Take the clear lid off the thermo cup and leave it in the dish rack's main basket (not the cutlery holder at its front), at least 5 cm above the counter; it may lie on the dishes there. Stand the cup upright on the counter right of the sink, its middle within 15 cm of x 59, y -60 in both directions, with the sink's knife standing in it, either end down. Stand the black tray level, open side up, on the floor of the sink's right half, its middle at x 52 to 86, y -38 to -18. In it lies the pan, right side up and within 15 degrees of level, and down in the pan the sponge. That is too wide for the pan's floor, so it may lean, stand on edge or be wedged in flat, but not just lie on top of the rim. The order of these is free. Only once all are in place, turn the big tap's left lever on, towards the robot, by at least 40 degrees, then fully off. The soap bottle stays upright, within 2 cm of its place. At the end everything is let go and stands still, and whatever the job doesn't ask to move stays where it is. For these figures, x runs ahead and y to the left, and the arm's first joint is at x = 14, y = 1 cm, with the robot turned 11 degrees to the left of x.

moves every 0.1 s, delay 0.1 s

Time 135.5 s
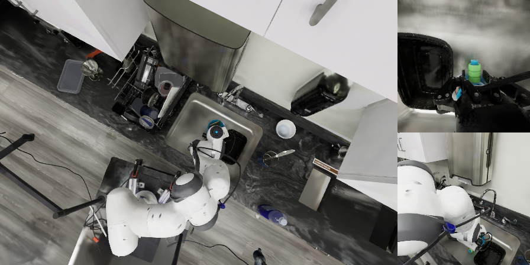C581 R522833289500600499408500540056e498683216

R499498499
R499498499
R499498499
R499497499501499500460
R499497499501499500460
R499498499501499500460
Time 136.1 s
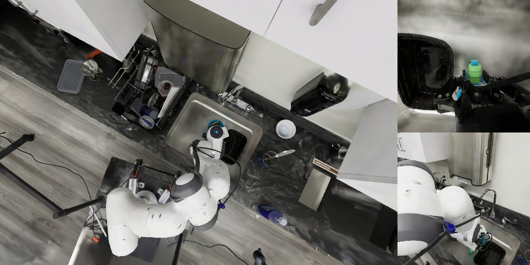C581 R522833289500600499408500540045e498683216

R499498499501500500460
R499498500501500500464
R498498500501500500470
R498498500500500500471
R498498500500500500471
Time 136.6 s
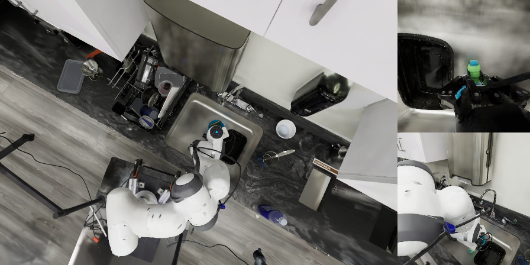C581 R523833289500600499408500540029e498682216

R498498500
hold
hold
hold
R500488501
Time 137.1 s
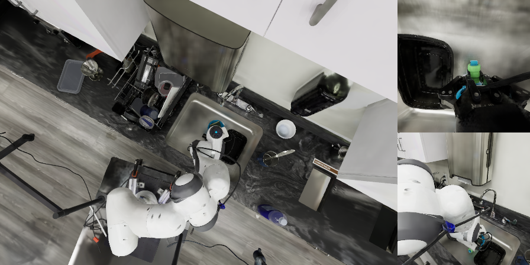C581 R522833289500600499408500539028e497681215

R500475501
R500464500
R500457498
R499468495
R498480494
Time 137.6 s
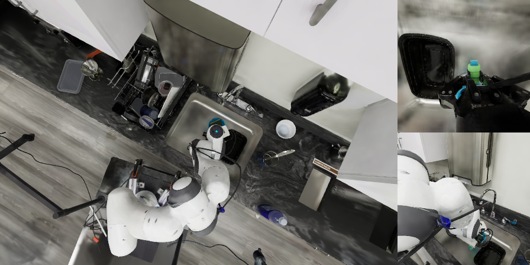C581 R523824291501600502408501540028e496676213

R497492494498499502490
R496499495498499503490
R497501496498499503490
R499501498
hold
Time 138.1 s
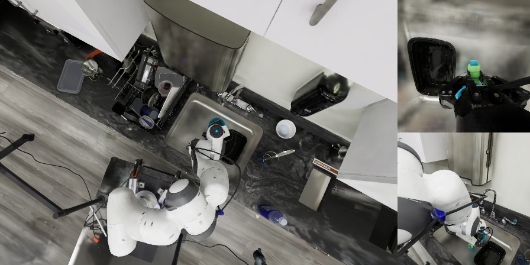C581 R522820289500600500408500540028e495672212

hold
R502500502
R503500502
R504501502
R503501501
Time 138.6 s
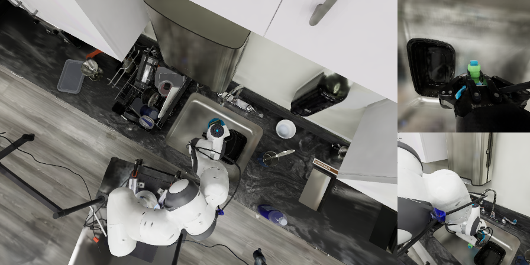C581 R522820289499600499408500539028e495672212

R502501501
R501502501
R500502501
R500502501
R499502501
R505487496501501500490
R511473491
R522473481500503500490
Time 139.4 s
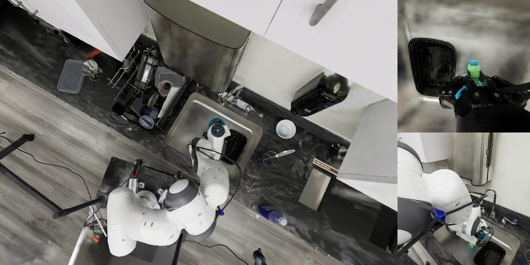C581 R523819289499600500408499540028e495672210

R531476471499504499490
R533483466499505499490
R533489465499505499490
R533493466500505499490
R533494468500505499490
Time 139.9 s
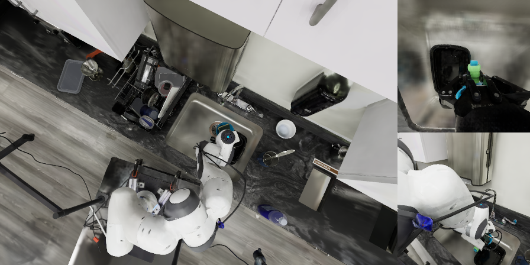C581 R536813278499600500411499546028e495669203

R534499469500505499490
R534504469499505499490
R527513476499504500490
R520522484
R511529493
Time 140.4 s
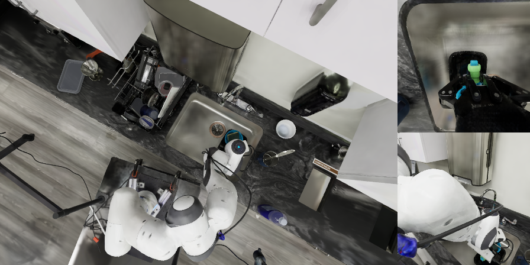C581 R547814268500600500414500551028e496670198

R506531499
R504530502
R504521503
R506517504500499497490
R507514504501499496490
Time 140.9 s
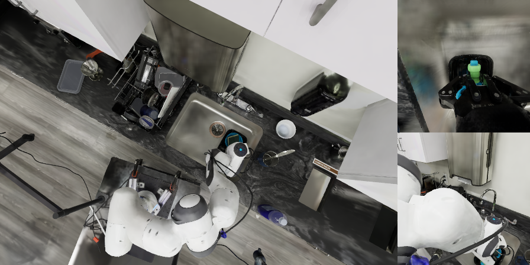C581 R547822266496600499415497552028e499677198

R507514503501499496490
R506514502501499496490
R506515502500500497490
R506515502500500497490
R506513503500500496490
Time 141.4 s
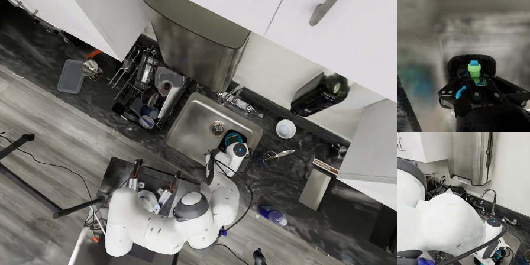C581 R547826266496600499414497552028e500679199

R505510503501499496490
R505507503501500496490
R505505502501500496490
R505504501500500496490
R505504501500500497490
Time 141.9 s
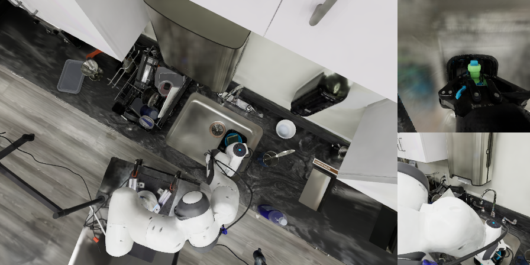C581 R548828266497600500414498551028e500681200

R503504501
R502502502
R501501501
hold
hold
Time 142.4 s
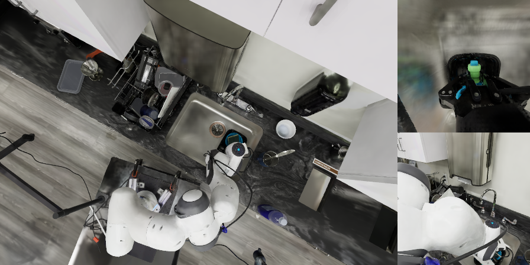C581 R549829267500600500414500551028e500681201

R500500499500500500526
R500499500500500500526
R500498500500500500526
R500498500500500500520
R499484500500500500511
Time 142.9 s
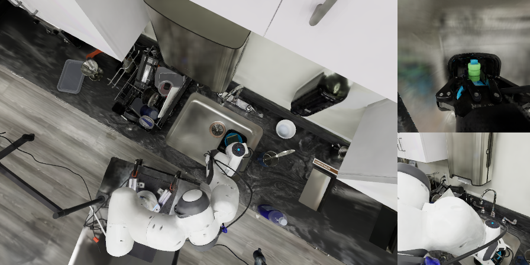C581 R549829267500600500414500551052e500681201

R499469499
R498456499
R495446497
R489456492498500502500
R485470488498500503500
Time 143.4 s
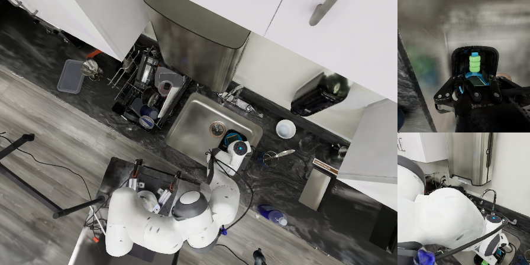C581 R553818270503600502415502552054e499677200

R483483487498499504500
R483491488498499505500
R484494490498499505500
R485493491499499505500
R489492493499499503500
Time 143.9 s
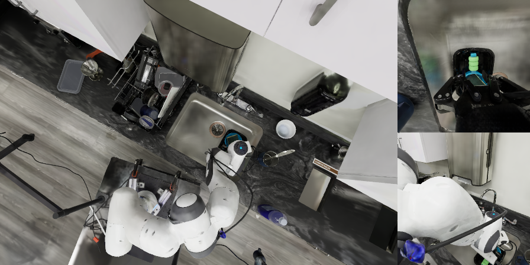C581 R550816268501600500414501552054e497672199

R493493494
R497495496
R499497499
hold
R501501502
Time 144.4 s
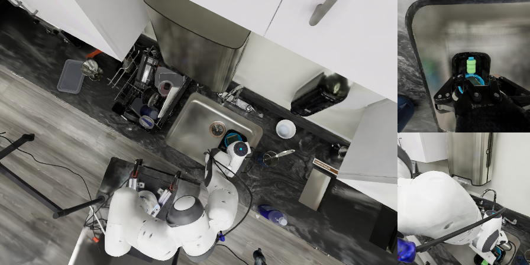C581 R548813266500600500414500551054e496670197

R501502502
R502502501
R502502501
R502502501
R502502501
R502502501
R502502501
R497491509504507502500
R492480517508513504500
R488469523512519505500
R485462524514522505500
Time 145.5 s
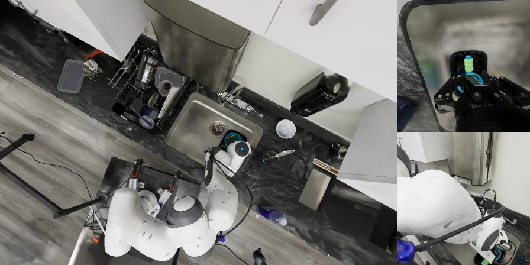C581 R547810271496600505419494558054e495669196

R481459523514523504500
R478458522514523504500
R474459524514523505500
R471460525513524505500
R469464526512523505500
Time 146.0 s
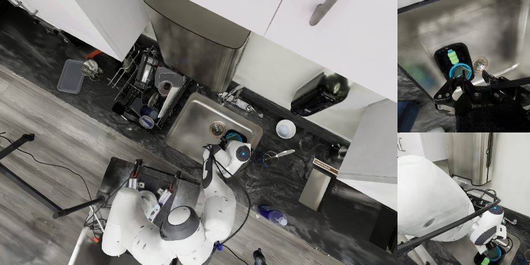C581 R540797282493596525439476575054e492663191

R468467526511522504500
R473473522509518503500
R473474522509517503500
R473474523509517503500
R474475523509517502500
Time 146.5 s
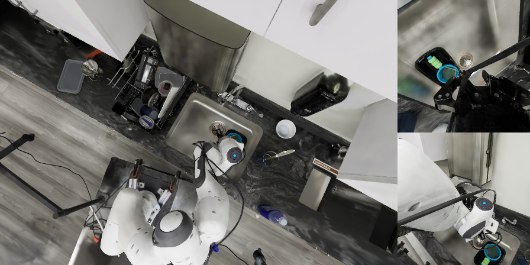C581 R530788294493592539458462582054e488659190

R472474524509517502494
R471474525509518503494
R473475525508517503500
R473474527508517503500
R473473528508517502500
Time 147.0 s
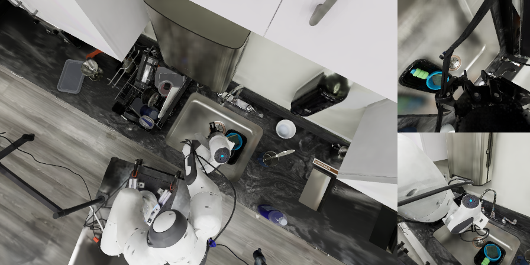C581 R520782303496586550475451583048e486655192

R474474527507517502500
R476474530507517502500
R478474533507517502500
R483476530507516501500
R490478533506515501500
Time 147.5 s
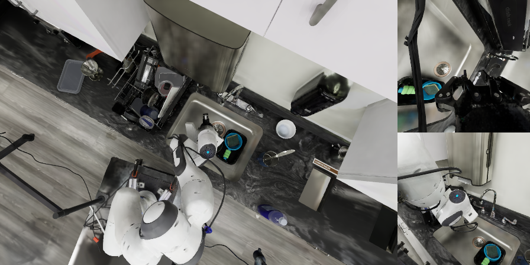C581 R509774317503580560495440580048e482651201

R496479537506514501500
R501480538506513501500
R507480543506512501500
R512481547506511501500
R514482548506511501500
